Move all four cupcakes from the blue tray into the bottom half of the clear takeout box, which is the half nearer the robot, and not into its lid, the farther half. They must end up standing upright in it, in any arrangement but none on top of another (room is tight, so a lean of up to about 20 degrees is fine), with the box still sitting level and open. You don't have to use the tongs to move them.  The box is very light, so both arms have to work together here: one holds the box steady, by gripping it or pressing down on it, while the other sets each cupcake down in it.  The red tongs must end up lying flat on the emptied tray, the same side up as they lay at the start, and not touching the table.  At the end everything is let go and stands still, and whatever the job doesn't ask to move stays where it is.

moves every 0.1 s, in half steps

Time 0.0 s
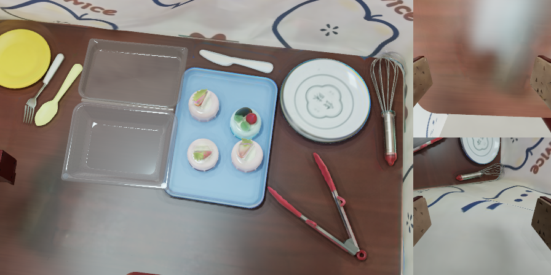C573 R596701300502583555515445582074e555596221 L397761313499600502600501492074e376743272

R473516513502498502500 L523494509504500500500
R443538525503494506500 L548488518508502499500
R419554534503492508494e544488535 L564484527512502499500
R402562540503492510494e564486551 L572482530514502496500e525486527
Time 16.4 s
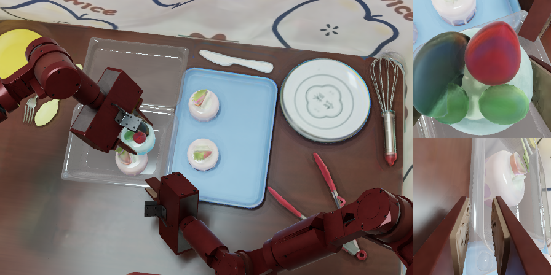C573 R471786316446555564507427568013e564701285 L464770335543587476450500413059e381707304

L380498470498562500490e469500494
L392516474500554500490e481508492
L405534477498548500490
L448556488498526502490
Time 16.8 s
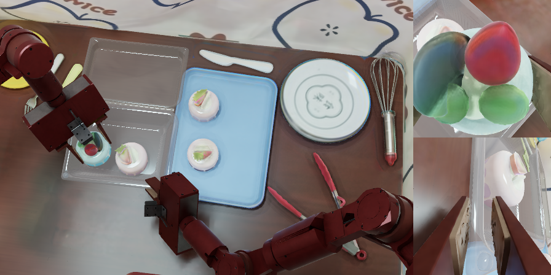C573 R471786316446555564507427568013e564701285 L443773330531587461421501439059e377707302

L490572497
L502560500
L502544504
L502528502
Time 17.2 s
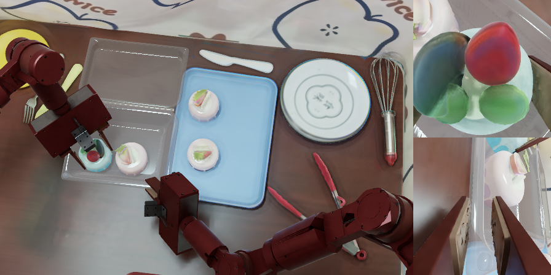C573 R471786316446555564507427568013e564701285 L442786330530587460420499440059e381712301

L502518500
L502510500500500500515
L500502500500500500515
hold
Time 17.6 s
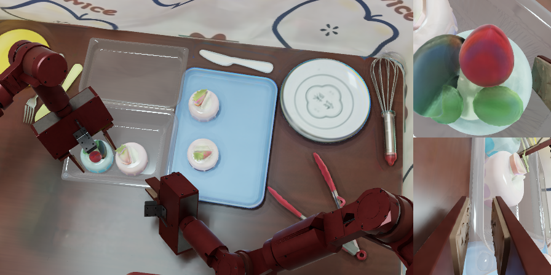C573 R471786316446555564507427568013e564701285 L442788330530587460420499440073e382712301

hold
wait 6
L500466500
L500432500
L520414512502488500500
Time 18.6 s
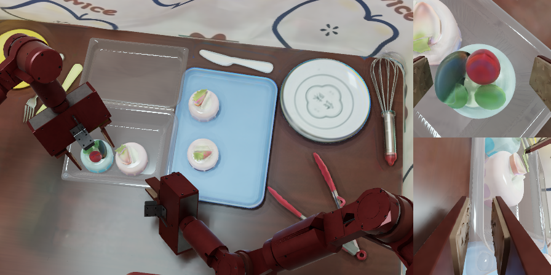C573 R471786316446555564507427568013e564701285 L443779330530587461422499438073e380710302

L537408522502474502500
L565444537502458502500
L586482548502442504500
L592496548500438504500
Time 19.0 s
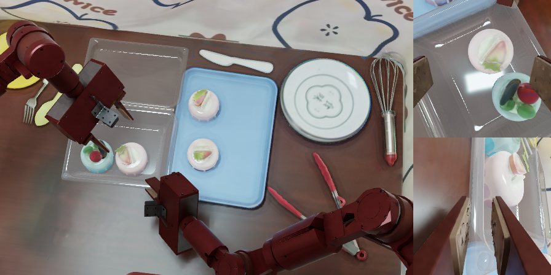C573 R471786316446555564507427568013e564701285 L458769339540588475450498413073e382706304

L592498550500438504500e546514501
L594500549502438504500e555514502
L596500547502440504500
L592500550503440506500
